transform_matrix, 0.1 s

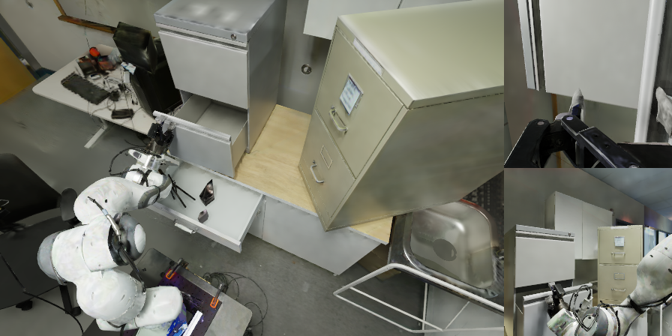R 602 346 367, 90 10 43, 43 6 -90, 68. Camera 102 -346 1116, 49 28 -82, 50 -87 0
matrix: 0.118 0.426 0.897 0.602 -0.993 0.061 0.101 0.346 -0.012 -0.903 0.430 0.367; gripper: 0.068

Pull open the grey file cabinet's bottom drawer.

matrix: 0.110 0.465 0.879 0.577 -0.994 0.054 0.096 0.340 -0.003 -0.884 0.468 0.383
